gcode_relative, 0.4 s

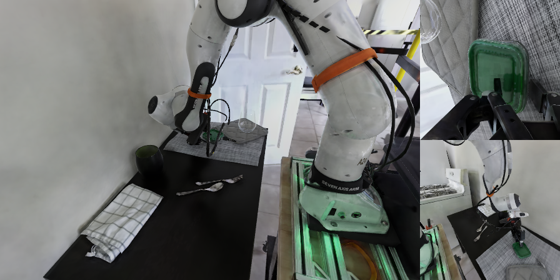R 472 -295 33, -37 -61 -71, 36 61 -71, 35. Camera 176 502 556, 28 -80 -54, -95 -30 -4

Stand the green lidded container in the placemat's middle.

G91 G1 X-0.1 Y-0.2 Z0.4 A0.0 B0.0 C0.0 S35.2
